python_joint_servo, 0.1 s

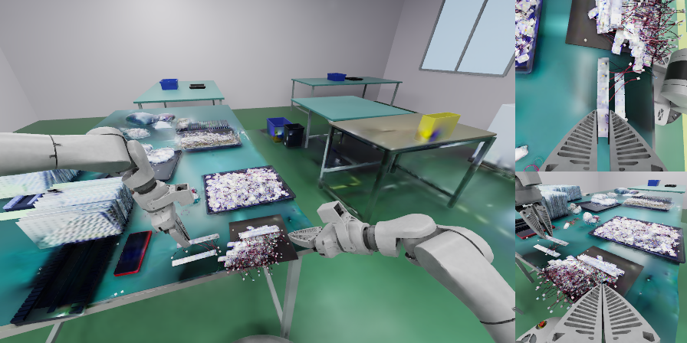R joints -81 -34 0 -134 13 -56 40, 355 -86 87, 54 62 -58, 75 -66 0, 0. L joints -25 68 111 -105 -39 44 -47, 368 263 51, 9 -24 -97, -95 -32 -1, 18. Base. Camera -115 26 598, 87 0 -50, 0 -100 0
right.servo_j([-1.412, -0.590, -0.003, -2.333, 0.222, -0.969, 0.700])
right.gripper.move(0.000)
left.servo_j([-0.434, 1.185, 1.945, -1.836, -0.678, 0.765, -0.827])
left.gripper.move(0.018)
base.move(0.000, 0.000, 0.000)

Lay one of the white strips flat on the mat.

left.servo_j([-0.410, 1.211, 1.960, -1.823, -0.660, 0.716, -0.821])
left.gripper.move(0.014)
base.move(0.000, 0.000, -0.001)
